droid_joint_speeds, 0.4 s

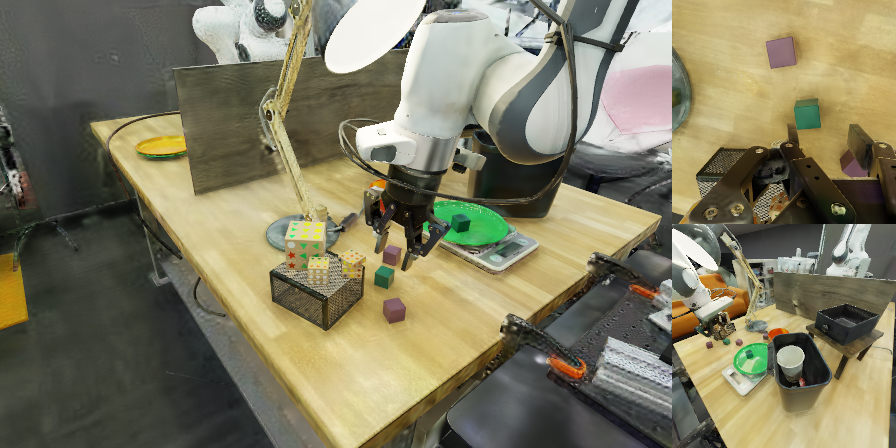R joints 7 15 12 -152 -38 175 -47, 393 185 67, 13 3 -99, -97 -19 -14, 48. Camera 35 587 423, 68 -54 -49, -61 -79 1

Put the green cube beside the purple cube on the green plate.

[0.02, 0.00, -0.02, 0.00, 0.02, 0.00, -0.02, 0.45]
